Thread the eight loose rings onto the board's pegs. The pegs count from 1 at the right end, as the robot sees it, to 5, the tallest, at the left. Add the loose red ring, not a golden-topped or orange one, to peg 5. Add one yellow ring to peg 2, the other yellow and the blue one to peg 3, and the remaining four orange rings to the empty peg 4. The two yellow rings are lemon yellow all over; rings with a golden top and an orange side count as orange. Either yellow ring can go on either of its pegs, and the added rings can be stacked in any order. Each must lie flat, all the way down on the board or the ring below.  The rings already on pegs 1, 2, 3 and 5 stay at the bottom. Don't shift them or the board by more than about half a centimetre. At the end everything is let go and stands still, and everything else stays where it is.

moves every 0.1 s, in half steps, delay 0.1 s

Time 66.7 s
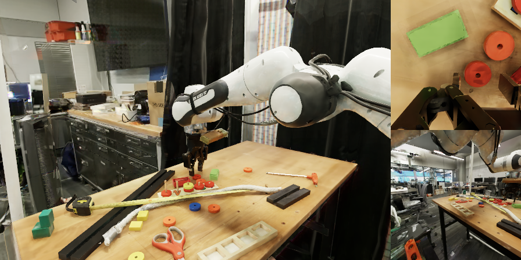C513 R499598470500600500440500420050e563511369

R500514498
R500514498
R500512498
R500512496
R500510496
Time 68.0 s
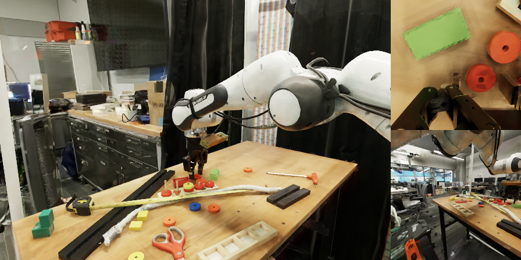C513 R499601470500600501440500420050e562513369

R500500496
R500498496
R500496496
R500496496
R500494496
R500494496
R500496496
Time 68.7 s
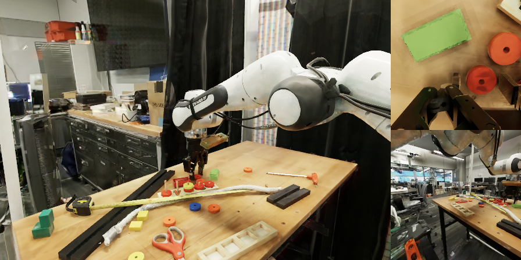C513 R499602470500600501440500420050e562512369

R500498498500500500460
R500500498500500500460
R500502500500500500460
R500502500500500500462
R502502502500500500465
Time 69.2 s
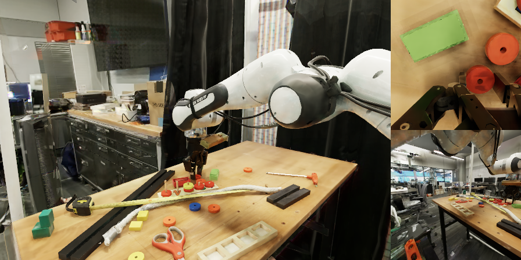C513 R499601469500600500440500420035e562511369

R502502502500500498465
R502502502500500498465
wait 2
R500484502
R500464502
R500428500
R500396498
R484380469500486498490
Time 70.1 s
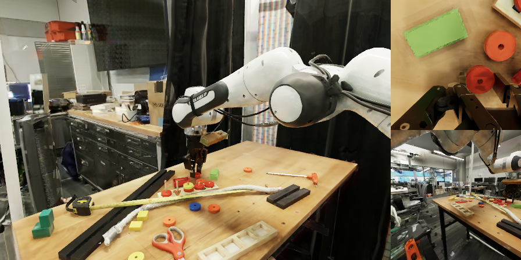C513 R498597470499600501440500420035e563510368

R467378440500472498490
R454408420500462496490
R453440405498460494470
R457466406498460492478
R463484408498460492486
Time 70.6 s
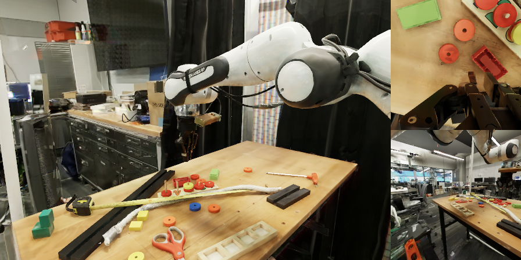C513 R489579460497600501454499411010e563501363

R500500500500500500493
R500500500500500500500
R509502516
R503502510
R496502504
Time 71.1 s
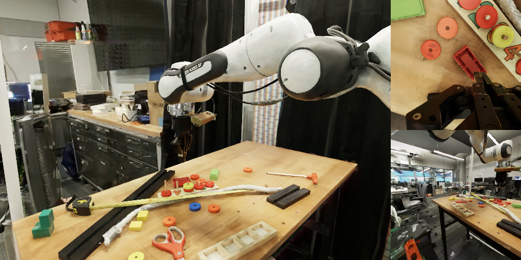C513 R487578455497600500460499408000e563498361

R494502502
R494502504
R494502504500500500540
R496502504500500500540
R496502504500500500540
R496500504500500500539
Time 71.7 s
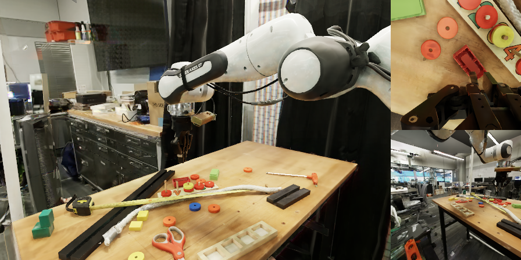C513 R487578455497600500460499408015e563498361

R503494516502502500528
R513488527502506498520
R530496550500514498508
R549506567500520496500
R543510556498518496500
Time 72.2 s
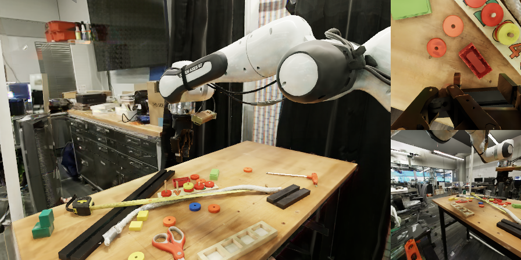C513 R488577458497600501458500409047e562500362

R539528554498518496500
R532538546498516496500
R522534535498514498500
R519538527498512498500
R515534521498510498500
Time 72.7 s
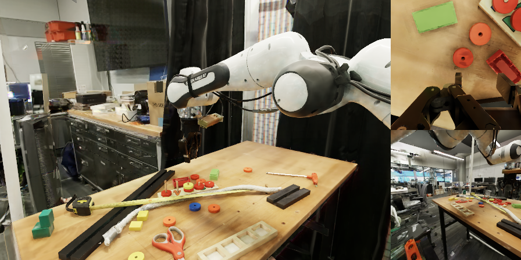C513 R495583467499600501452501412045e563507367

R513532517500508498500
R509522514500508500500
R505518512500506500500
R503516512502506500500
R503516510502506500500
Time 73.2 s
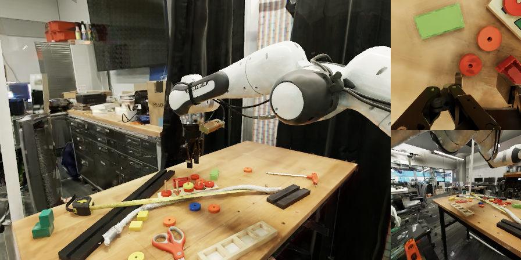C513 R496589469500600500450500413045e563510369

R503518510502506500500
R504514508502506500500
R504514508502506500500
R504514508502506500500
R506512506500506500500
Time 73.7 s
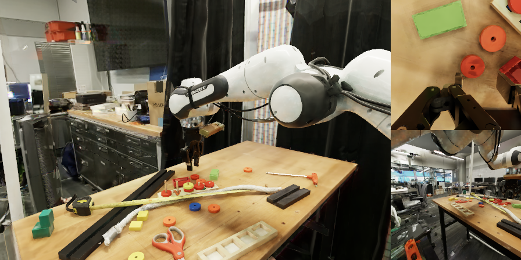C513 R496592469500600501450501413045e563512369

R506508506500506500500
R506504506502506502500
R504500506502506502500
R504498506502506502500
R506498502
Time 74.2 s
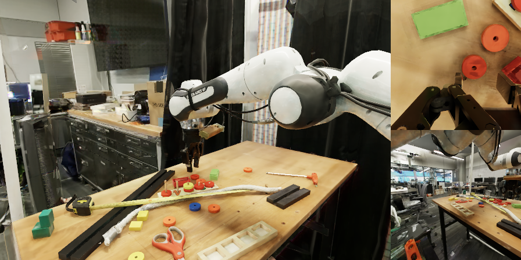C513 R496593470500600501450501413045e562512369

R506500502
R506500500
R504500498
R502498496
R502496496
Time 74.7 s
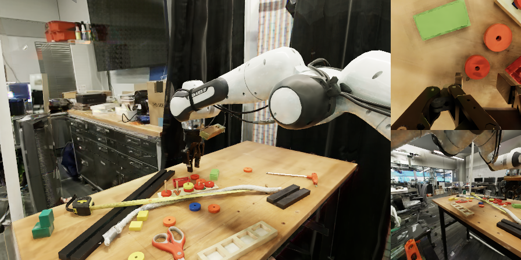C513 R497593471499600501448501415045e563512370

R502494496
R502494496
R500494496
R500498496
hold
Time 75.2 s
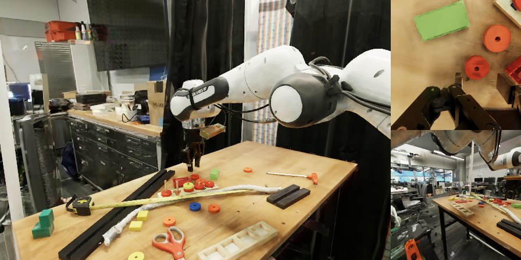C513 R497593470499600501448501415045e563512369

hold
hold
hold
hold
hold
R498514502
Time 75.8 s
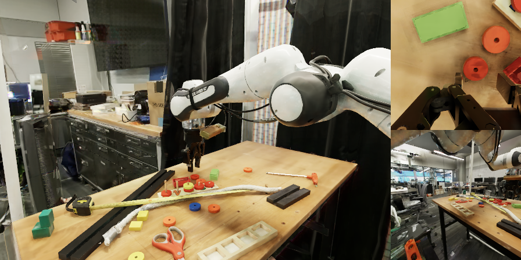C513 R497593470499600501448501415045e563511369

R500524502
R500530502
R500534502
R498532504
R498530504
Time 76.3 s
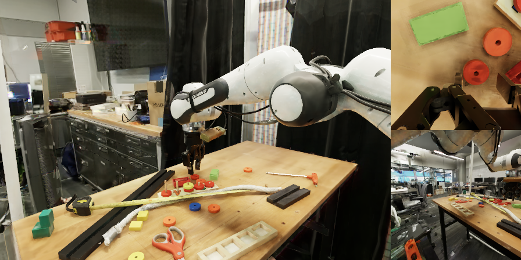C513 R497596470500600501448501415045e563511369

R496526506
R496524506
R496524506
R494522506
R494520506
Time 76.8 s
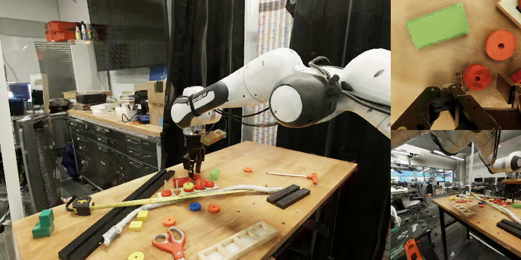C513 R498599469500600501448501415045e563512369

R494518508
R494516508
R496514508
R496512508
R496510508
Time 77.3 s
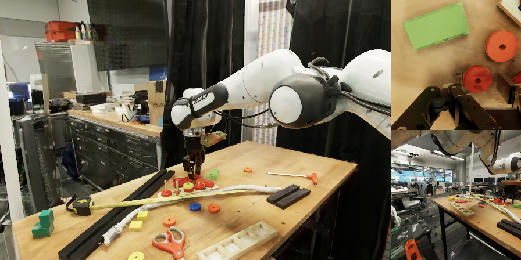C513 R497600469500600501448501415045e562512369

R496510508
R496510508
R496510508
R496506508
R496502508
R496498506
R498498504
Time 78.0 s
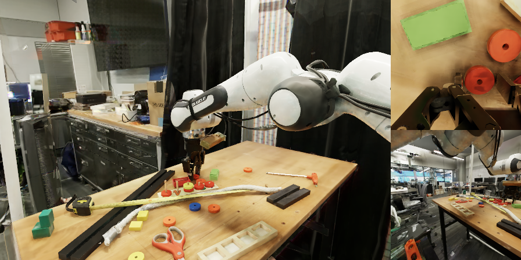C513 R497602470500600501448501415045e562513370

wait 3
R502500496
R502500496
R502500496
R500500496
R500500496
R500500496
hold
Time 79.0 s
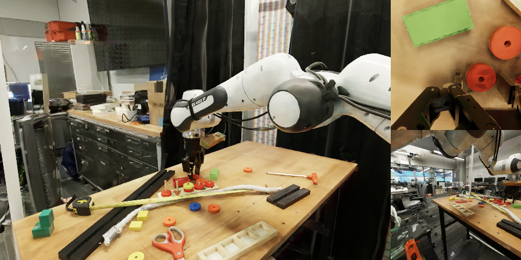C513 R497602470499600502448501415045e562514370

R502500498498500498460
R502500500498500498460
R500500502500500500460
R500500504500500500464
R500502502500500500464
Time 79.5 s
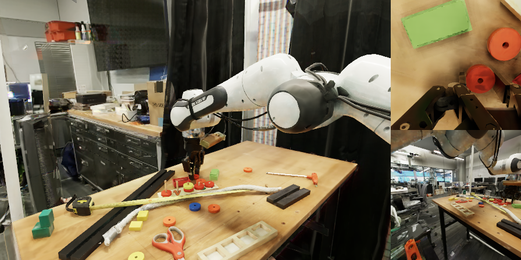C513 R497602470500600501448500415035e562515370

R500500502500500500464
hold
hold
hold
R500482498
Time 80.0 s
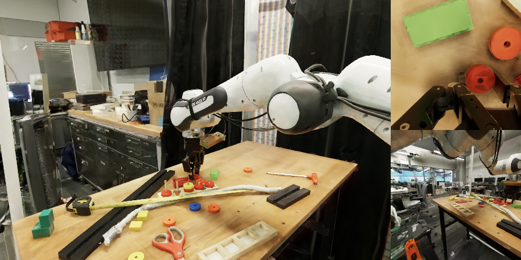C513 R497602470500600501448500415035e562515370

R500464498
R500430498
R500402498
R486386469500488500490
R469380440500478500490
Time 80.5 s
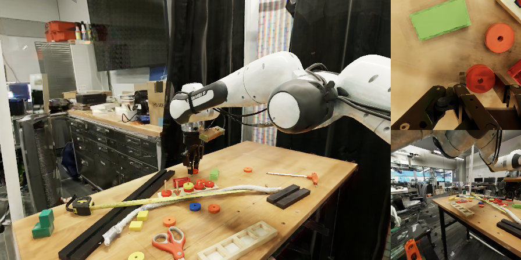C513 R496594471499600500448500414035e562514370

R458406418500470498490
R455434406502468496490
R461460400502466494490
R480482421502476492490
R484490425502476494490
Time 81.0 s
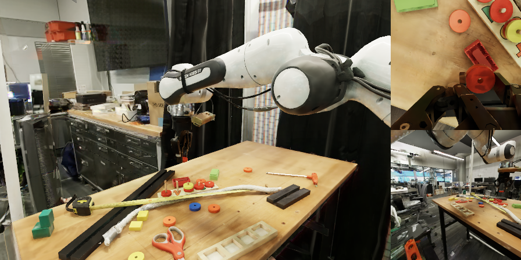C513 R485579458497600499464498407035e561505364

R482494427504474496490
R478494427504472496490
R472498418506472496490
R470500418506474496490
R479500431506478496490
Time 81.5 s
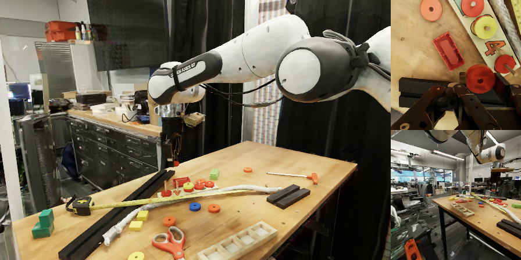C513 R478578446498600498479497402035e560499359

R485504441506482496490
R492508452508486498490
R494510458508488498490
R502508468506490498490
R505510474506492498490
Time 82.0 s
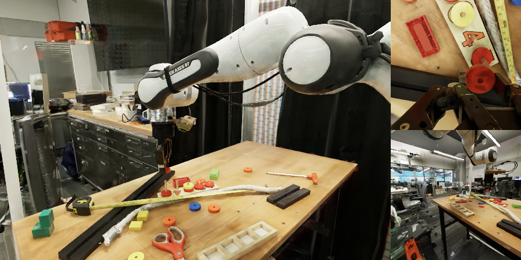C513 R472580436499600498489498401035e559496355

R507512480506494498490
R509514484508496498490
R509514484508496498490
R509510486508498498490
R511508489506498498490
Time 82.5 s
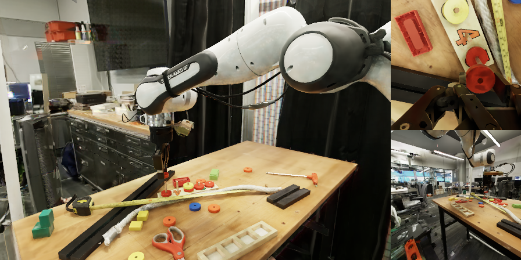C513 R470583433499600498492498400035e559495354

R512510491506498498490
R512508493506498498490
R512506495506498498490
R510502495506498498490
R510500497508498498490
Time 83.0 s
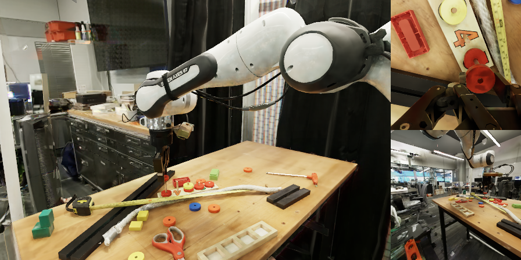C513 R471585433499600498492497400035e558495354

R510498497508498498490
R510498497508498498490
R510500493
R512502491
R512504493
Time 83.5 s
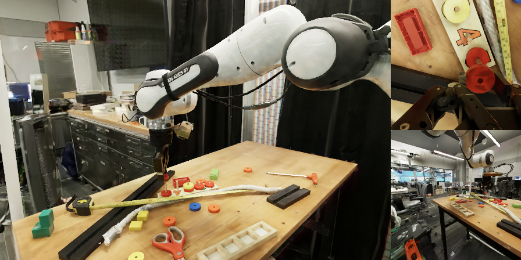C513 R471584433499600501493501400035e559494353

R510506497
R506506500
R502504502
R500502504
R496500504
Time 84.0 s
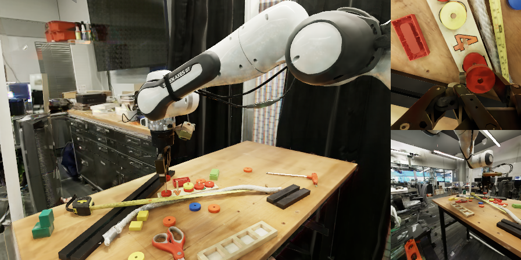C513 R472585432500600501494501400035e560492352

R496500502
R496500502
R496500502
R496500502
R496500502
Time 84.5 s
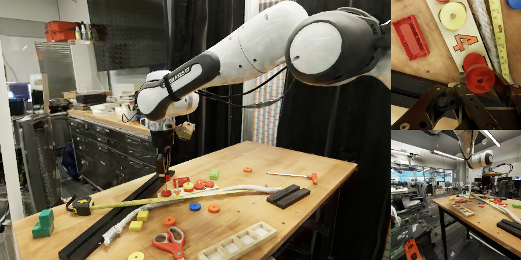C513 R472585432500600501493501400035e560492352

R496500504
R496500504
R498504502
R498510502
R498510500
R498512500
R498512502
R498510502
R498510502
R498510502
R498510502
R498510502
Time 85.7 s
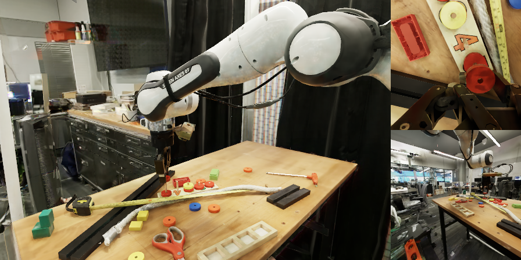C513 R472585432500600501493501400035e559492352

R498508500
R498504500
R498506500
R498506500
R498506500
R500506500
R500508500
R500508500
R500508500
R500508500
R500508500
R500508500
R500508500
R500508500
R500508500
R500508500
R500508500
R500508500
R500508500
R500508500
R500508500
R500508500
R500508500
R500504500
R500500500
R500496500
R500492500
R500492500
R500492500
R500492500
R500492500
R500494500
R500494500
R500494500
R500494498
R502494498
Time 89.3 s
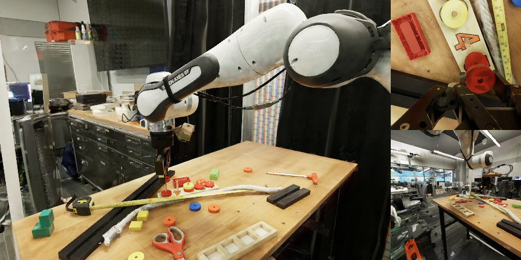C513 R472586432499600501493501400035e559493352

R502494498
R502494498
R502496496
R504496496
R504498496
R502498496
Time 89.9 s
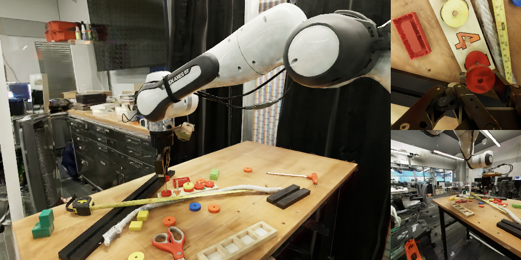C513 R472585432499600502493501400035e559493353

R502500498
R502504498
R502504498
R502506498
R502506498
R500506498
R500508498
R500508498
R500508498
R500506498
R500506498
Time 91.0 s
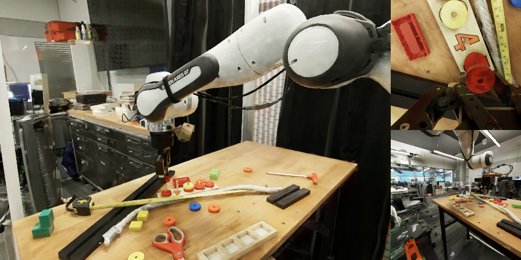C513 R472586432500600501493501400035e559493353

R500506498
R500506498
R500506498
R500508500
R500508500
R500508500
R500510500
R500510498
R500510500
R500510498
R500510500
R500510498
R500510498
R500510498
R500510498
R500510498
R500510498
R500510498
R500510498
R500510498
R500510498
R500510498
R500506500
R500502500
R500498500
R500492500
R500492500
R500494500
R500494500
R500494500
R500494500
R500494500
R500494500
R500494500
R500494500
R500494500
R500494500
R500494500
R502494500
R502494502
R502494502
R502494500
R502500500
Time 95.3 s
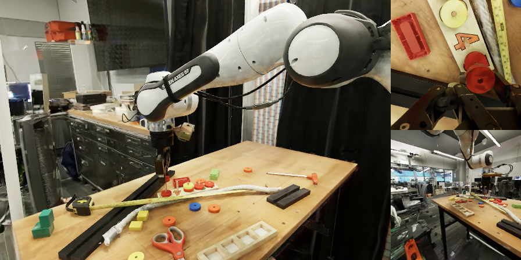C513 R472585432499600501493501400035e559493353

R502504498
R502508498
R502508498
R502508498
R500508498
R500506500
R500506500
R500506500
R500508500
R500506500
R498506502
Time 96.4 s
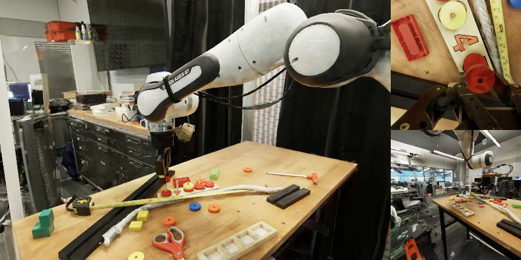C513 R472586432500600501493501400035e559493352

R498504504
R498504504
R496504504
R496506504
R498506502
R498506502
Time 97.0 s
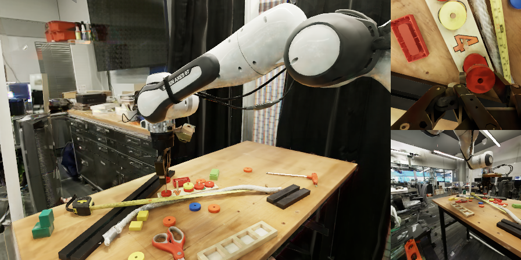C513 R472586432500600501493501400035e559493353

R498506502
R498504502
R498504502
R498504502
hold
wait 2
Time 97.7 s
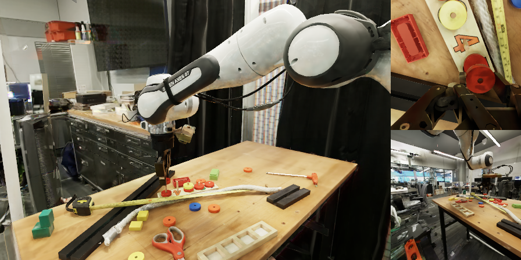C513 R472587432500600501493501400035e559493353

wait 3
R498500502
R498502502
R498504502
R498506502
R500508502
R500508500
R500508500
R500508500
R500510500
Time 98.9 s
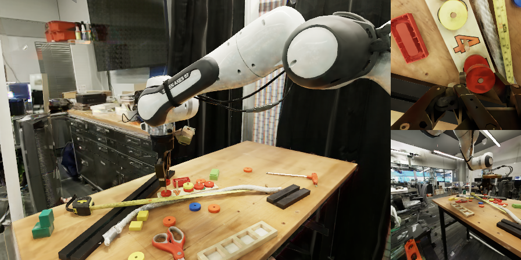C513 R472589432500600501493501400035e559494353

R500510500
R500510500
R502510498
R502508498
R502508498
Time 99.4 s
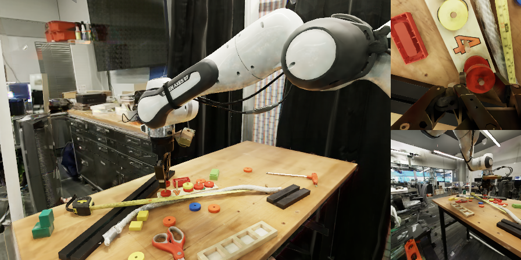C513 R472590432499600501493501400035e559494353

R502508498
R502510498
R502510498
R504510498
R504510498
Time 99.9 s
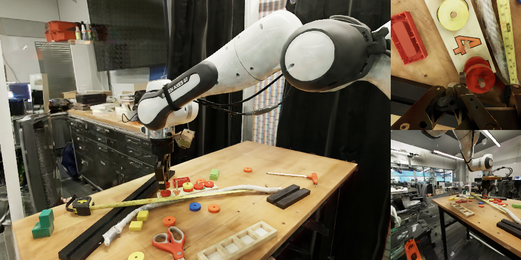C513 R471591432499600501493501400035e558495353

R504510496
R504510496
R504510496
R504508496
R504506496
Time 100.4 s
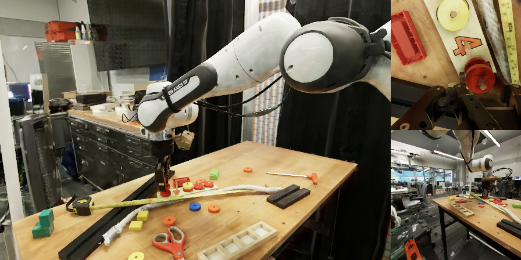C513 R471593432499600501493501400035e558495354

R504504496
R506502496
R506502496
R504500498
R504498498
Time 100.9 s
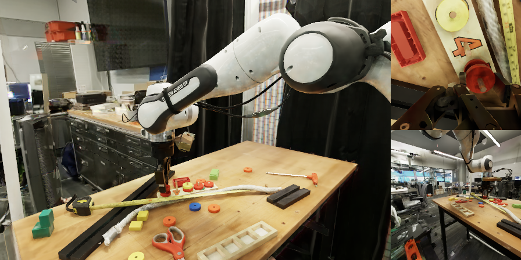C513 R471594432499600501493501400035e558495354

R504496498
R504496498
R504496498
R502496498
R502496498
R502496498
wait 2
